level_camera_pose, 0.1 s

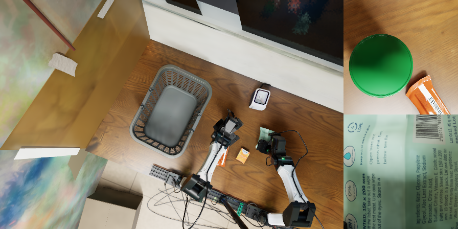R 552 1325 6, 7 93 36, 95 4 -30, 67. L 316 1232 76, 44 88 17, 62 -16 -77, 89. Camera 1390, 0 99 14, 100 0 0
R638831252507593536595504470067 L579808269544588517562484423089

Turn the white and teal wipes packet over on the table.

R639838248511595530595499469056 L578811271535592519561493421089
